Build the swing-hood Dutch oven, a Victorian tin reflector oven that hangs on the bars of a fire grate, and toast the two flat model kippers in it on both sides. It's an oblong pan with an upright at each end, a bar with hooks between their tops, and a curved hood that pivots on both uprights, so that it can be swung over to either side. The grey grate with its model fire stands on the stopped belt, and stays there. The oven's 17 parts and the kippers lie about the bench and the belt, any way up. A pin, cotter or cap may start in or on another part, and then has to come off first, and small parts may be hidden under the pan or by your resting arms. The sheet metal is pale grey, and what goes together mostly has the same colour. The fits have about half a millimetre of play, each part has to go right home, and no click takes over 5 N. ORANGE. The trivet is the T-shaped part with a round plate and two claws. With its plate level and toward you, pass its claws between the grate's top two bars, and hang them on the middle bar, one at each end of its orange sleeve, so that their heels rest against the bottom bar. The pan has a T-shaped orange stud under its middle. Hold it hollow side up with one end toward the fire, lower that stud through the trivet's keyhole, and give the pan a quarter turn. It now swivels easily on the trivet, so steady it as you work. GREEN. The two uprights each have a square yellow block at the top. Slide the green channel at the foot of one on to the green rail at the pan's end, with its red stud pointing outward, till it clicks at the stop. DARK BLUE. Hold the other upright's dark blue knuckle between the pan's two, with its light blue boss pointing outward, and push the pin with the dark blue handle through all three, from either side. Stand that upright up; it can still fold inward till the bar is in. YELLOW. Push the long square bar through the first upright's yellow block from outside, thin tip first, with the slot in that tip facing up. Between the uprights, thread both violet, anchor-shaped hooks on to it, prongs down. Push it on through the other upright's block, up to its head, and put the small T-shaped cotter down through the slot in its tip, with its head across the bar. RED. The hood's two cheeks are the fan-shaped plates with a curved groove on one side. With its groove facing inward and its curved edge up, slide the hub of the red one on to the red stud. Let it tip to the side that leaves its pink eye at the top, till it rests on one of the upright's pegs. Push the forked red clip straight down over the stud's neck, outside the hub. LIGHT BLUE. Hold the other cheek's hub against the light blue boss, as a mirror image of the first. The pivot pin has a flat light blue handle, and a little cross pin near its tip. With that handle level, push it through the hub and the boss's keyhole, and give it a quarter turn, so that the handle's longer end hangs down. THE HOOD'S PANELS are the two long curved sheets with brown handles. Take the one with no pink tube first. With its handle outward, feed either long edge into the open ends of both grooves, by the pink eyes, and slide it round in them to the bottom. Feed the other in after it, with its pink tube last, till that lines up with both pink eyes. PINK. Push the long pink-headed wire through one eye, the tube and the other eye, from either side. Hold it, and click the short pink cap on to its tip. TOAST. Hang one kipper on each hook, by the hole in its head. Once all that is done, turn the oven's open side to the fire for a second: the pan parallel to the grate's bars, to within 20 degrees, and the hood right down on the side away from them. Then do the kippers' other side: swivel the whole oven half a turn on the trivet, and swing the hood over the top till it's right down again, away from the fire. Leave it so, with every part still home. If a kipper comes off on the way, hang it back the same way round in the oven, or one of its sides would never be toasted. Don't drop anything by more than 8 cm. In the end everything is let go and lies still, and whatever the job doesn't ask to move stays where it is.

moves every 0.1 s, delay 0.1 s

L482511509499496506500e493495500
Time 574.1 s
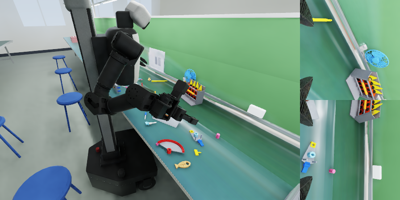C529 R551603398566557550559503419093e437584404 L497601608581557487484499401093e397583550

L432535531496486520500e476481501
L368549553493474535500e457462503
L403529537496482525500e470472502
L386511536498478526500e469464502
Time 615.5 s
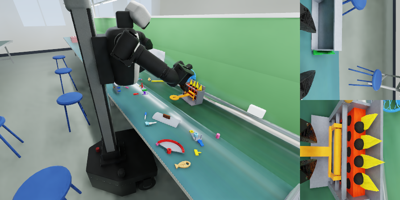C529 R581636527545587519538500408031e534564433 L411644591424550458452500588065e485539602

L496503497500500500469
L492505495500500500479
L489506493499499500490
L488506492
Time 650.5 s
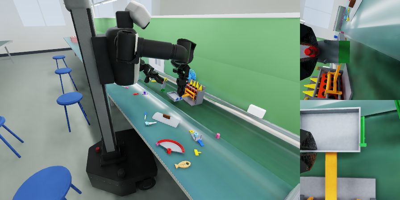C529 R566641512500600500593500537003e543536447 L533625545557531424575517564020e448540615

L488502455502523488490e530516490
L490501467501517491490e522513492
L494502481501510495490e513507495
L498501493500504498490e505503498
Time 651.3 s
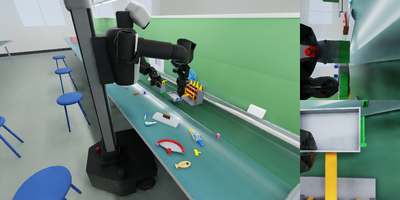C529 R566641512500600500593500537003e543536447 L529625527536526410593500537020e460547611

L505500500e502500499
L515501502501500500490e508501498
L519501503502499499490e509501497
L512500502e505500498
L504500501
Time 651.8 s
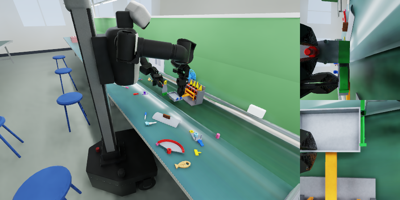C529 R566641512500600500593500537003e543536447 L533626528536527411593499537020e462548610

hold
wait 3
L500499499
L503500501
L505499502
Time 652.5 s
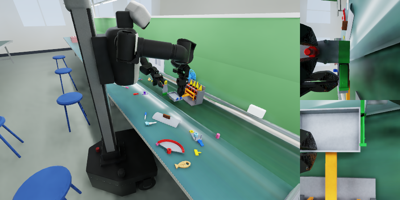C529 R566641512500600500593500537003e543536447 L534626528537527411593499538020e463548610

L506500502
L505500502500500499490
L506500502
L507499502
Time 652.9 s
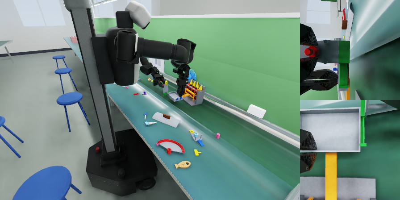C529 R566641512500600500593500537003e543536446 L536626529536527411593498537020e464548610

L504499501
L503500501
L504500501
L504500501
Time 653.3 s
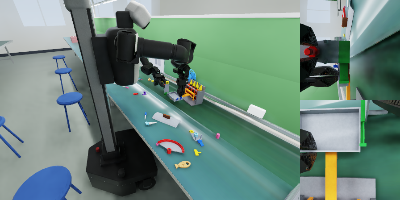C529 R566641512500600500593500537003e543536446 L538626530537527411593498538020e464548609

L504500501
L504500501
L503500500
L503500500
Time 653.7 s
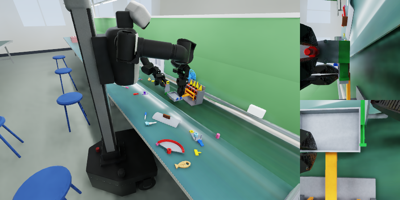C529 R566641512500600500593500537003e543536446 L539626530537527411593498538020e465549609

L504500501
L505500501
L504500501
L504500501
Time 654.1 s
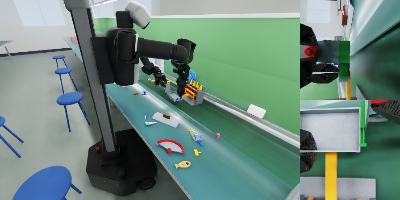C529 R566641512500600500593500537003e543536446 L540626531537527411593498537020e466549609

L504500501
L502500500
hold
hold
